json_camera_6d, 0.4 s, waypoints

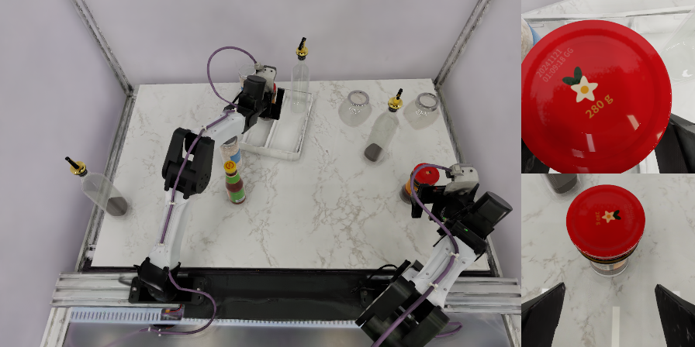R 453 63 904, 0 -54 84, 100 -4 -3, 84. L 19 -233 1156, 31 -44 84, 94 27 -20, 80. Camera 949, -5 -50 -87
{"right": {"position": [0.453, 0.063, 0.904], "rotation": [-0.052, -0.841, -0.538, 0.999, -0.042, -0.032], "gripper": 0.084}, "left": {"position": [0.019, -0.233, 1.156], "rotation": [0.142, -0.853, -0.502, 0.940, 0.275, -0.200], "gripper": 0.080}}

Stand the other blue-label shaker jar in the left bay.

{"right": {"position": [0.453, 0.063, 0.904], "rotation": [-0.052, -0.841, -0.539, 0.999, -0.042, -0.032], "gripper": 0.084}, "left": {"position": [0.002, -0.235, 1.088], "rotation": [0.118, -0.830, -0.546, 0.940, 0.270, -0.207], "gripper": 0.081}}
